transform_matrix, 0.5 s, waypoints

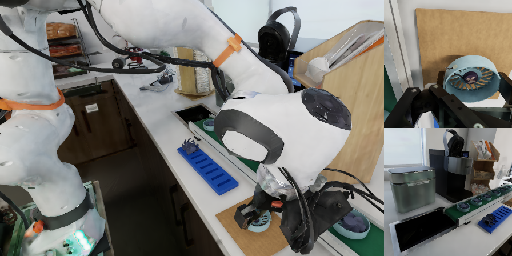R 375 -308 36, 3 33 -94, -100 5 -1, 66. Camera 95 -566 488, 41 77 -48, 85 -52 -10
matrix: -0.038 -0.999 0.029 0.375 -0.942 0.045 0.333 -0.308 -0.334 -0.014 -0.943 0.036; gripper: 0.066

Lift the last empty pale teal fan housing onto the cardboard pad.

matrix: -0.035 -0.999 0.011 0.367 -0.939 0.037 0.342 -0.306 -0.342 0.001 -0.940 0.020; gripper: 0.025
